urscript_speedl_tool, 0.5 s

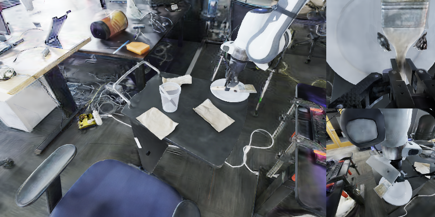R 300 545 709, -9 100 3, -6 3 -100, 17. Camera 591, -1 69 72, 100 2 0

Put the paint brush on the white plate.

speedl(in_tool([-0.001, -0.001, 0.001, -0.01, -0.01, 0.01]), a=5)
rq_move(254)
